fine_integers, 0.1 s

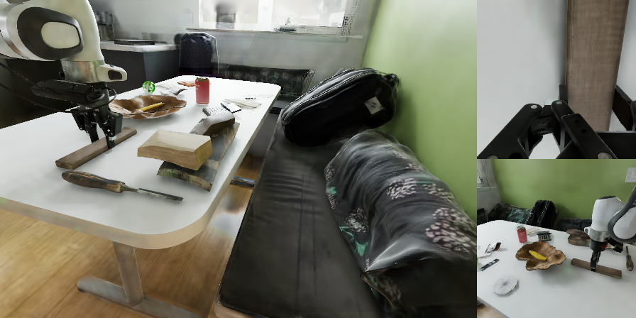R 483 66 14, 0 1 -100, -32 95 1, 48. Camera 181 -561 302, 76 46 -47, 54 -84 6
48308,6581,1414,5082,-31002,-120,4826

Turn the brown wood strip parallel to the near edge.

48154,6598,2880,6170,-30808,-108,793
